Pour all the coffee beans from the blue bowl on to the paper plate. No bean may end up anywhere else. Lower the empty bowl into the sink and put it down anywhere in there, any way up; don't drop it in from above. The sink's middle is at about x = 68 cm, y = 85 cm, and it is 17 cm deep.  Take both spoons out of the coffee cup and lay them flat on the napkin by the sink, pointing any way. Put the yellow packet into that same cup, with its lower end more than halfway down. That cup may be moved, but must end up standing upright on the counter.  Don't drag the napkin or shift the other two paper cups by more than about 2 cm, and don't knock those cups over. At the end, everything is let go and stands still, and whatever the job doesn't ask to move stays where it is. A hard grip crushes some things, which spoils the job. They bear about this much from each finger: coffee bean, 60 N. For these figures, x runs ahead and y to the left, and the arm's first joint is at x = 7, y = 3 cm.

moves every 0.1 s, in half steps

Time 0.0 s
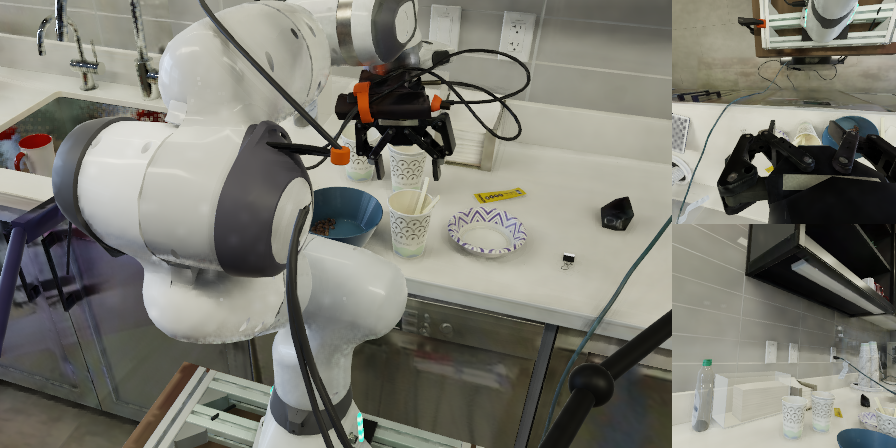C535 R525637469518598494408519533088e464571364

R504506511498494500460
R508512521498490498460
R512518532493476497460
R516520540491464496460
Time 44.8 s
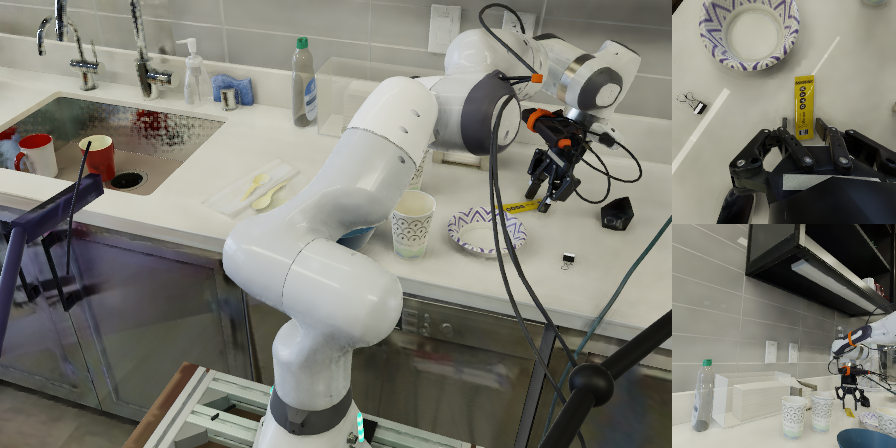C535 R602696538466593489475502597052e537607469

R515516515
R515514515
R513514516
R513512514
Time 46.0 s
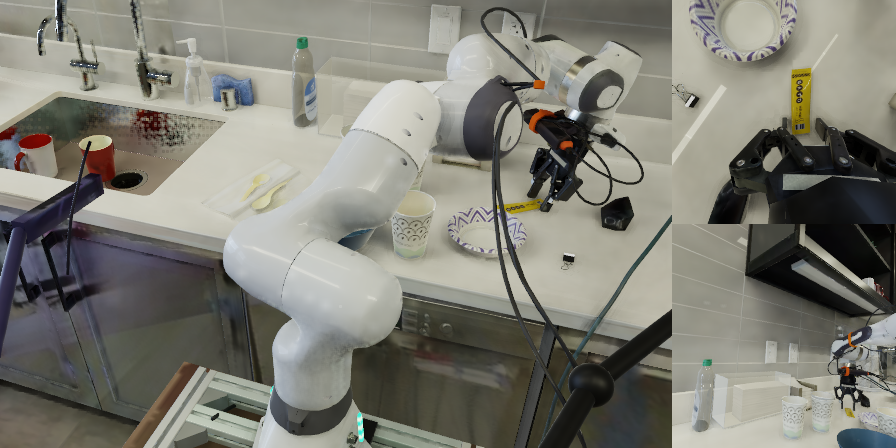C535 R604697540467594491474500597052e538609469

R498498498
hold
R498498498500500500460
R498498498500500500460
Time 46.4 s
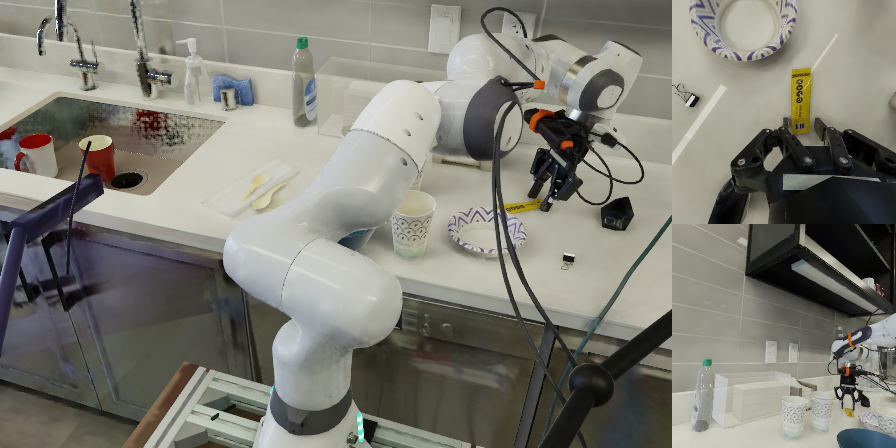C535 R604696540467594491474500597049e538609469

R498500498500500500460
R494502499500500500460
R492504502500500500469
R492504502500500500470
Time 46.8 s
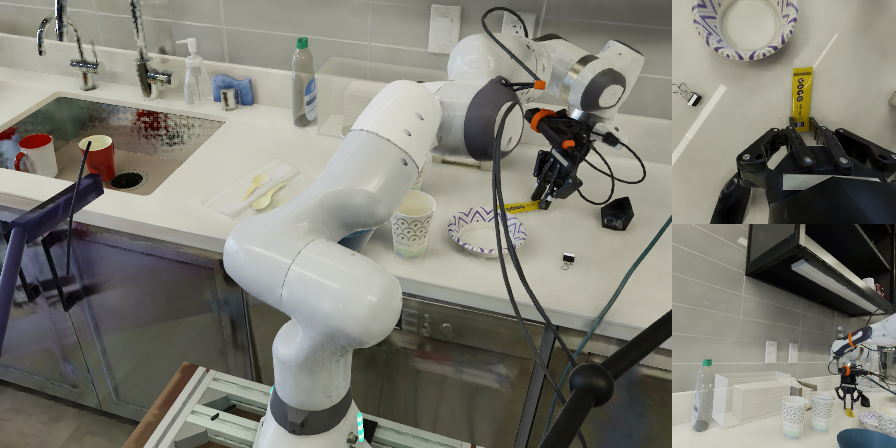C535 R604696540467594491474500597030e538609469

R492504502500500500470
R492504502
R492504502
R492504502
R492504502
R492482502
R492460502
R472426491501500496490
R453392480500500492490
R430370467502502479490
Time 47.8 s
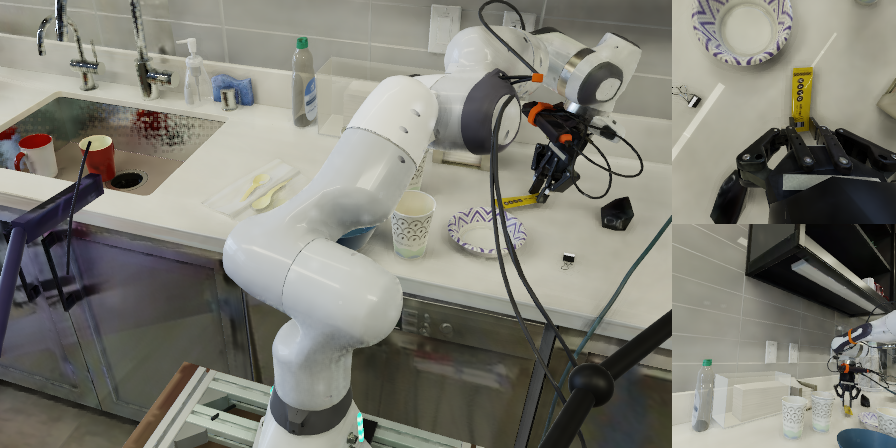C535 R603693542468595493474498596030e537606469

R435386458500502480490
R415386439501504471490
R404392423501504465490
R394394413504506456490
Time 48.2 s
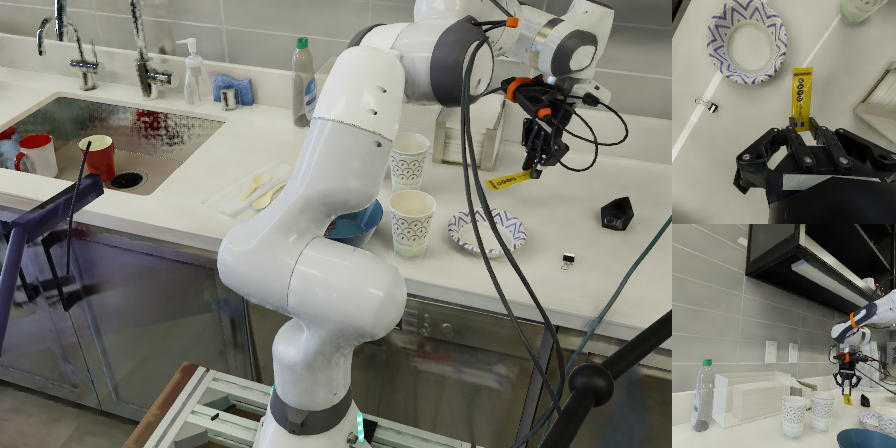C535 R598678542483598495473500596030e523586465

R402420417503504471490
R393428409505504471490
R400434405508506466490
R404426404510506457490
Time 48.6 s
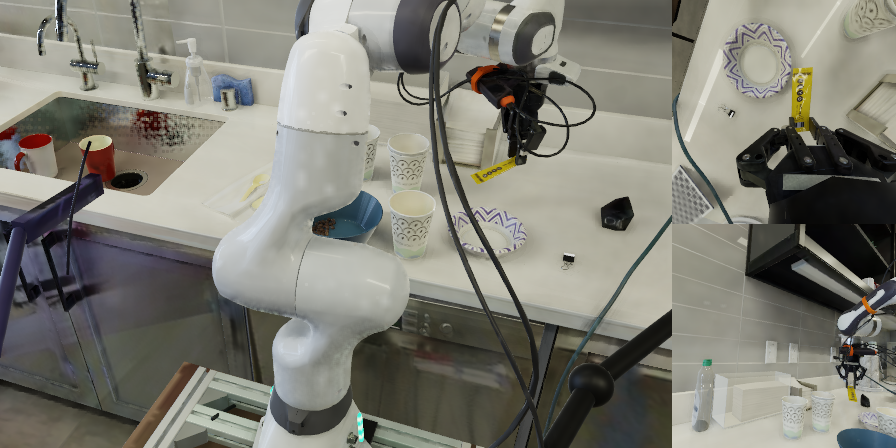C535 R586665536506600498475504597030e507566449

R393416409512504457490
R387414410514502457490
R389416411516502456490
R394422413518502456490
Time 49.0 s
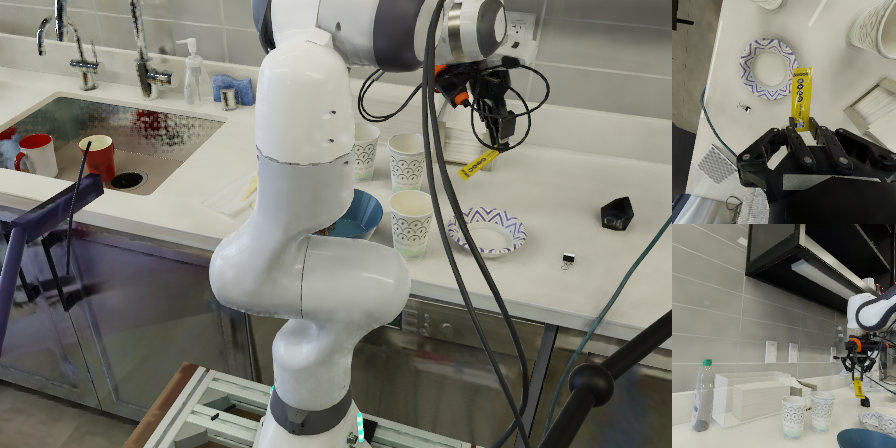C535 R574653529531595501478506597030e498556428

R398428416518502456490
R403432419518502454490
R409434420518502454490
R417438420517502452490
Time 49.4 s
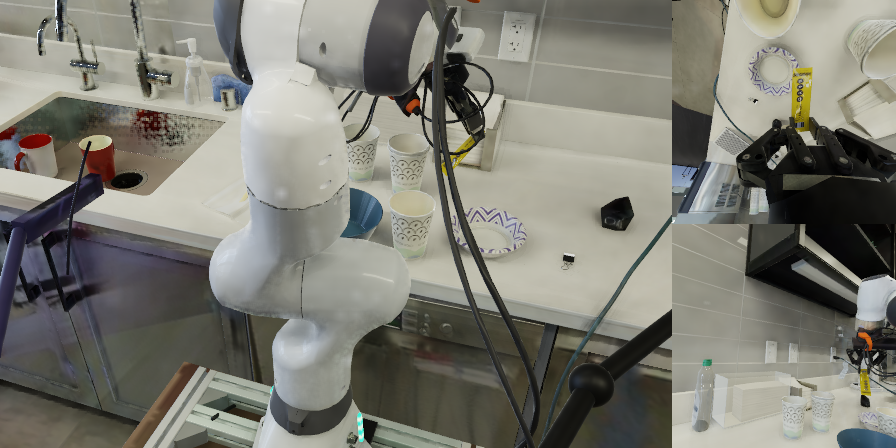C535 R562645523550586507479504598030e493553410

R424440415515502452490
R430448410515504450490
R436456412513504453490
R454468421511504461490
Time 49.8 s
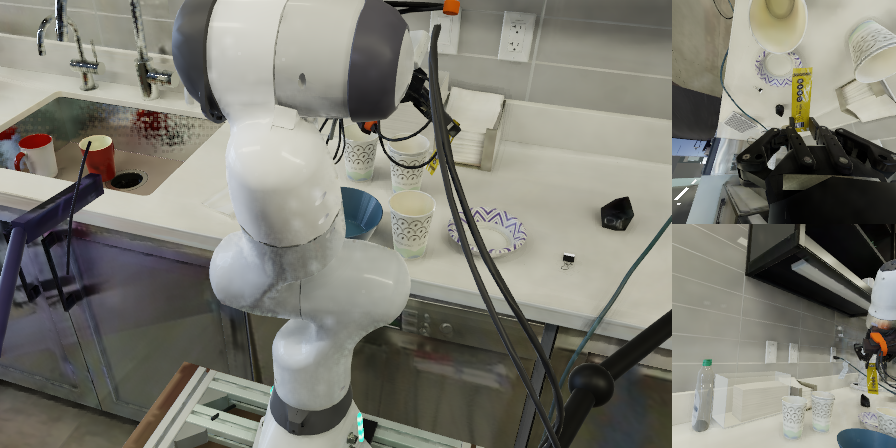C535 R548637516570570514479502598030e486555395

R468488429509504472490
R482502438506504478490
R490510447505504483490
R495510452505504485490
